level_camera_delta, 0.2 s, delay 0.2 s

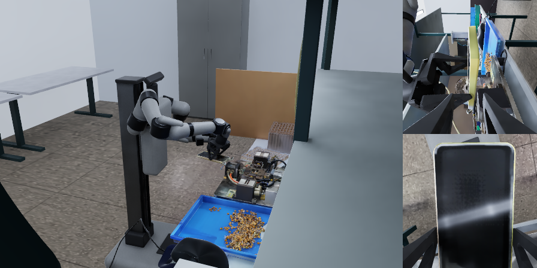R 71 736 1688, -28 94 19, 58 1 81, 77. L 58 742 1798, -20 -1 -98, -1 100 0, 31. Base. Camera 881, 0 34 94, 100 0 0

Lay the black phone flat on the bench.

R500498502501500500460 L500500500500500500499 B500500500
